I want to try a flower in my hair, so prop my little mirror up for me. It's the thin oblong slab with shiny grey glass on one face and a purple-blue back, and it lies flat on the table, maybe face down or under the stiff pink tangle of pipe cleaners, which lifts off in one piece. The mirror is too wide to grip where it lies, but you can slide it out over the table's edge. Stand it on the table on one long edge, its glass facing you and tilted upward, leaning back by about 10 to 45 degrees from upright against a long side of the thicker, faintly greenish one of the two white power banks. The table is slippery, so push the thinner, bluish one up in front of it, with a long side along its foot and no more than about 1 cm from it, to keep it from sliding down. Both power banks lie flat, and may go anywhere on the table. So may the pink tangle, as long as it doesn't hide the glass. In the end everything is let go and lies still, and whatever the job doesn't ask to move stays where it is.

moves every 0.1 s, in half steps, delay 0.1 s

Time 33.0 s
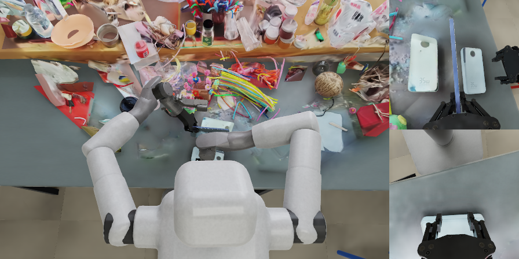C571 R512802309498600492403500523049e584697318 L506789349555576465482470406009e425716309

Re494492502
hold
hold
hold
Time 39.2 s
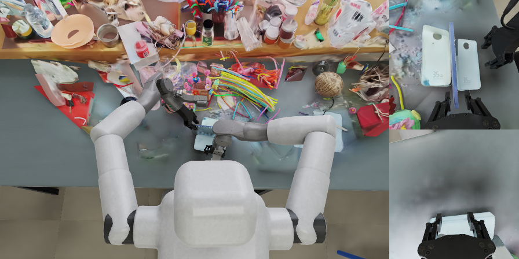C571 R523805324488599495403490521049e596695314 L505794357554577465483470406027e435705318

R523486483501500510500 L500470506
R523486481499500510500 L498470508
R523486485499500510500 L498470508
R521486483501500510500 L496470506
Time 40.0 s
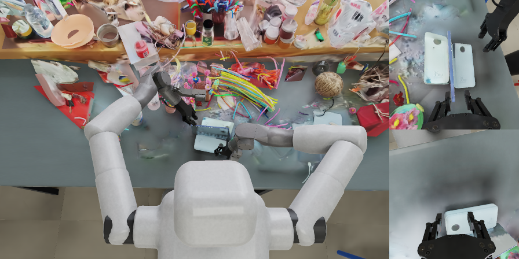C571 R533799321474596498405474520049e614690303 L503784359554576465482470406027e433698319

R519486481501500510500 L496474506
R509492485498500506500 L498482504
R501498488 L502490502
R497500490 L504494500
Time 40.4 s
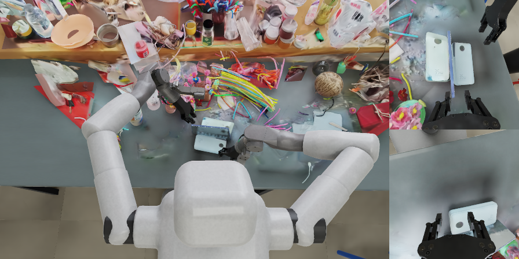C571 R536797320470595499407471520049e619690299 L502782359554577465482470406027e432696319

R498500492 L504494500
R496500492 L504492500
R498500494 L504492500
R500500494
R500500496
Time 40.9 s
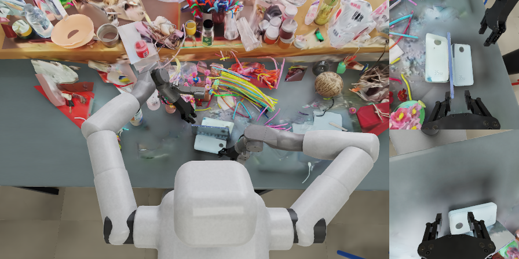C571 R535797319469595498407471520049e619690299 L502781359555576465483469406027e432695319

hold
hold
hold
hold
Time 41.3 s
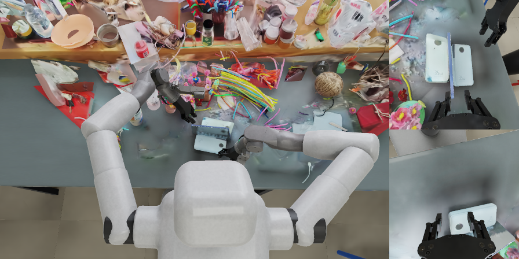C571 R535797319469595497407471520049e619690299 L502781359555576465483470406027e432695319

hold
hold
hold
hold
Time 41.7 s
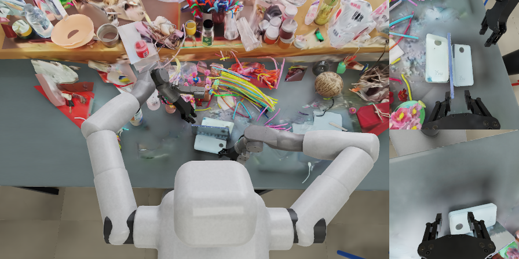C571 R535797319469595497407471520049e619690299 L502781359555576465483470406027e432695319

hold
hold
hold
hold
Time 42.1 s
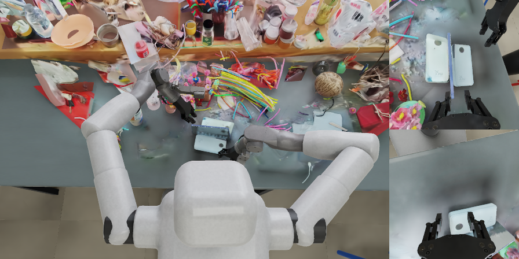C571 R535797319469595497407471520049e619690299 L502781359555576465483470406027e432695319

hold
hold
hold
hold
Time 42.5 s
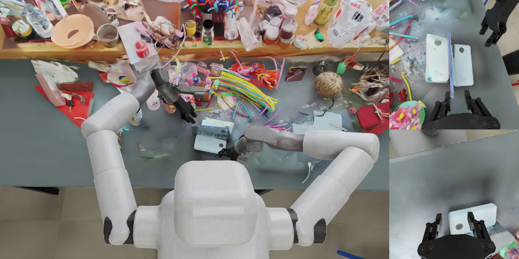C571 R535797319469595497407471520049e619690299 L502781359555576465483470406027e432695319

done
